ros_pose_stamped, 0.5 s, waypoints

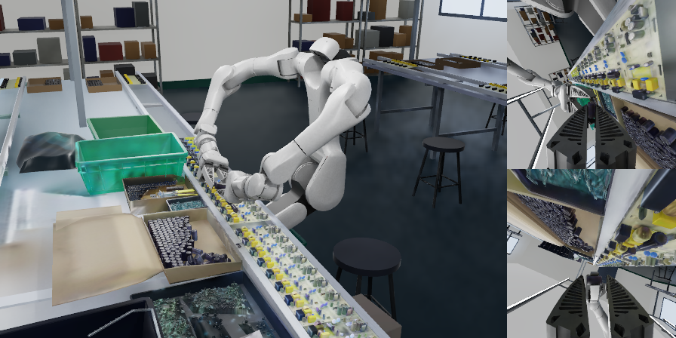R 450 139 152, 9 97 -24, -93 0 -38, 52. L 450 153 153, 13 -93 -34, 35 36 -87, 16. Camera 906 1753 826, -32 -88 -34, -94 34 0
right_pose: {position: {x: 0.4497, y: 0.1386, z: 0.1516}, orientation: {x: -0.634, y: 0.468, z: 0.315, w: 0.529}}
right_gripper: {position: 0.0525}
left_pose: {position: {x: 0.4503, y: 0.1531, z: 0.1525}, orientation: {x: 0.108, y: 0.810, z: -0.555, w: 0.156}}
left_gripper: {position: 0.0162}

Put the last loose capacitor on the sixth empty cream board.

right_pose: {position: {x: 0.4500, y: 0.1386, z: 0.1518}, orientation: {x: -0.634, y: 0.468, z: 0.316, w: 0.529}}
right_gripper: {position: 0.0298}
left_pose: {position: {x: 0.4504, y: 0.1531, z: 0.1527}, orientation: {x: 0.109, y: 0.810, z: -0.555, w: 0.156}}
left_gripper: {position: 0.0130}
